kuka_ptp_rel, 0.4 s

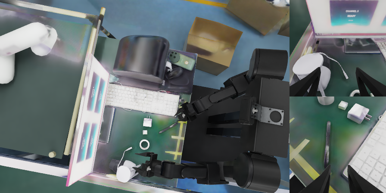R joints 16 5 35 -114 5 5 53, 249 27 41, 54 45 -71, 63 -77 -1, 29. L joints 0 -9 10 118 13 -4 -55, 429 280 191, 91 1 -42, 1 -100 0, 62. Camera 424 126 1260, 2 -15 -99, -98 -19 1

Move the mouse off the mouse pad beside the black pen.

R: PTP_REL {A1 -0.01, A2 6.82, A3 -5.84, A4 -5.79, A5 -8.45, A6 1.89, A7 3.46}
R: GRIP(30.3)
L: GRIP(61.9)
